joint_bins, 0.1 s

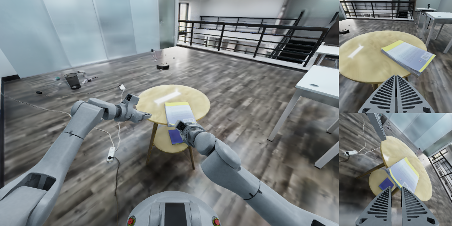R joints -63 -26 -44 -131 -34 -70 18, 440 -49 84, 84 17 -52, 51 -55 66, 26. L joints 52 27 9 -100 -8 52 -39, 543 147 87, 65 -50 -57, -61 -79 0, 0. Base. Camera -112 26 584, 81 0 -59, 1 -100 0

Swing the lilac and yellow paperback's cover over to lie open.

128 128 128 128 128 128 128 57 128 128 128 128 128 128 128 1 132 129 128
